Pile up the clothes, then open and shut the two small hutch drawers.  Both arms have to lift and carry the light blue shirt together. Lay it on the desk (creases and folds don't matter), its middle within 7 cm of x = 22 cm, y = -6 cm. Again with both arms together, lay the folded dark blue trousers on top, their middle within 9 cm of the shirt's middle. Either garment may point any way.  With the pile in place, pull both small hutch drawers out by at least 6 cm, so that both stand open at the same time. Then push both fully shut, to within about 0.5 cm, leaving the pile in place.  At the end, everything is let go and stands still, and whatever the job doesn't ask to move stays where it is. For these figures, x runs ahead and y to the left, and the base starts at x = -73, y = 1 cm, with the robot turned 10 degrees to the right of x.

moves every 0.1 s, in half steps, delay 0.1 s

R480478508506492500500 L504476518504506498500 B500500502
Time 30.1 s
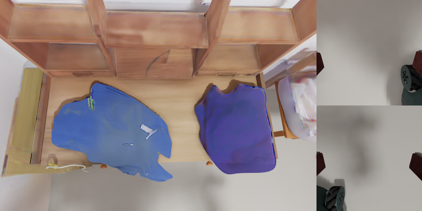C576 R625774155501597524600499497086e629673070 L418776133497597523600504498086e415665055 E500548

R460450520512484502500 L506458528506510496500
R434422526518476504500e538484480 L514430548512518492500
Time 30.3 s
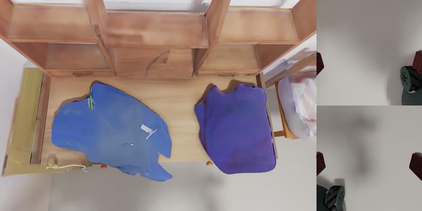C576 R622769156500596528600500502086e630672068 L419771138500596526600502494086e412664054 E500548

R414400535524468504500e552480480 L518404564516524488500
R410392537524464504500 L516400568516526488500
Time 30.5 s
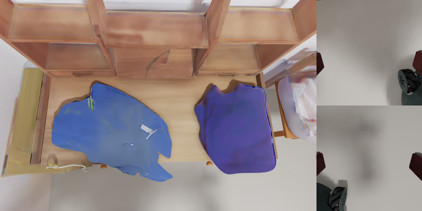C576 R613758159495593535599500513086e633670066 L421760146507594533599498485086e404663055 E500548

R408394533524464506500 L518400570518526490500
R408394535526470506500e538492508 L518402570518526490500
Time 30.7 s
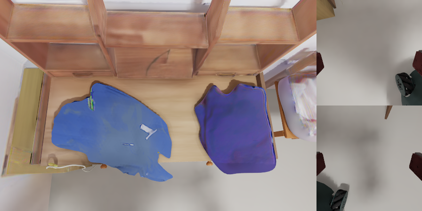C576 R603747163488590542596501526086e637669065 L424748153515591538597495475086e396661057 E500548

R404394533524470506500e542498524 L518400574518526488500
R402398529522472504500 L516404572516524490500
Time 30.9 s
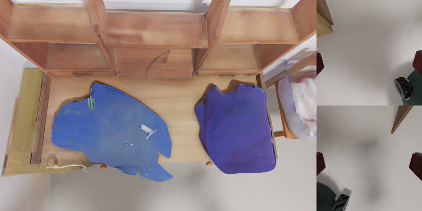C576 R592736166481586548593500537086e639669066 L427737161523588542593492464086e387659062 E500548

R402396533524478506500 L516404572516524490500
R398398531522484508500e494516542 L516406572516524490500
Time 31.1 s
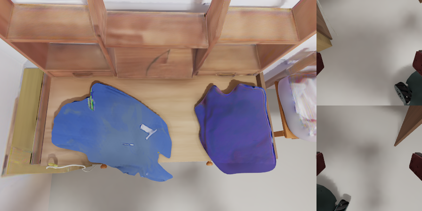C576 R582726169476581553590498544086e639670069 L430726169532584545589491455086e378657069 E500548

R400402531520488508500e492520554 L516410570516524490500
R398404531522492506500 L516410568516522490500
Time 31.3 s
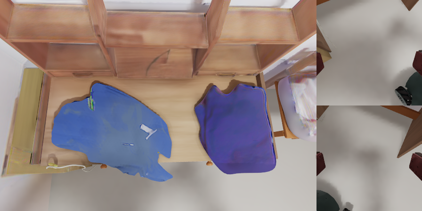C576 R572716172472577557588496548086e636672073 L432716177539579547584490446086e370654077 E500548

R392402531522496508500 L514410570516522490500
R388406529518500510500e436522558 L512412570516522490500
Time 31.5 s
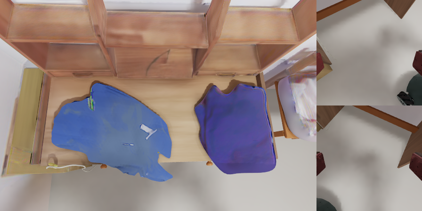C576 R560706175470571563587495548086e630674077 L434706184547574548578490439086e363649086 E500548

R388406529518504512500e432520566 L512414568516522492500
R388408531518508510500 L514418564516520492500
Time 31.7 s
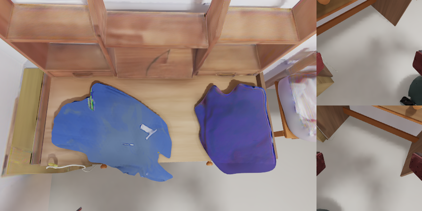C576 R549696178468566568589495546086e621676082 L437696191554569548572491431086e357643095 E500548

R390410531518510510500 L514416566516520490500
R386406527518510512500 L512414570516520490500
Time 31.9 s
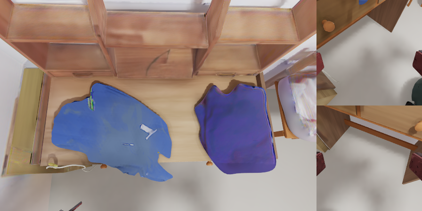C576 R537687181469561573591496542086e610676086 L439686198561564547566493425086e352635104 E500548

R388408527518510512500 L512416568514518492500
R388412527516508512500 L512414568514520492500
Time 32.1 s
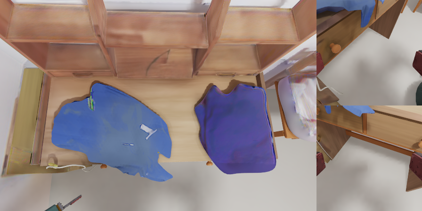C576 R525678184470555578593497537086e598674089 L441677204567559546559496420086e349627113 E500548

R386408527518508512500 L512408572516520490500
R414426522514508508500 L510426558512514490500
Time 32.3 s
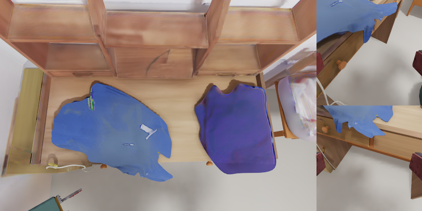C576 R514669187471549582594499533086e588671093 L442668211572554543552499415086e348623120 E500548

R434444516510506506500 L508444544508510492500
R466472508506502504500 L502474524504504496500
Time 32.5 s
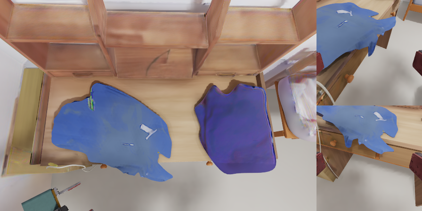C576 R506663188472545585595500531086e582668095 L444662215576551541548500412086e350624123 E500548

R490488502 L498494508
L496504504
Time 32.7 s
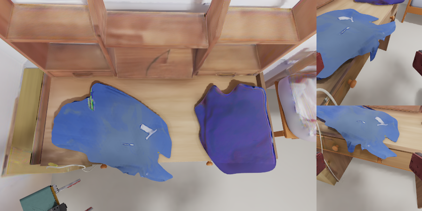C576 R505662189472545585595500531086e580667096 L444660217576550542548501412086e350625124 E500548

L496504504
L494504504
L494504502
L498502502
